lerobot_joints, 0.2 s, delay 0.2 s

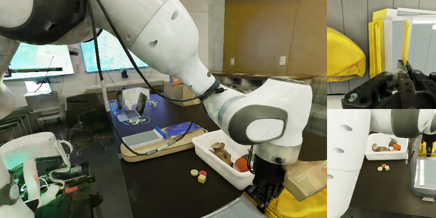R joints -28 47 10 -90 -6 136 -106, 654 -230 144, 0 4 -100, -100 3 0, 4. Camera 299 -452 546, 34 89 -29, 92 -38 -7
{"j1.pos": -28.1, "j2.pos": 46.7, "j3.pos": 9.8, "j4.pos": -90.2, "j5.pos": -6.2, "j6.pos": 135.8, "j7.pos": -106.0, "grip.pos": 4}

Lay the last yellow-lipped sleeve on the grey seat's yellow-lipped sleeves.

{"j1.pos": -25.5, "j2.pos": 51.9, "j3.pos": 7.8, "j4.pos": -84.1, "j5.pos": -8.1, "j6.pos": 135.5, "j7.pos": -103.5, "grip.pos": 0}
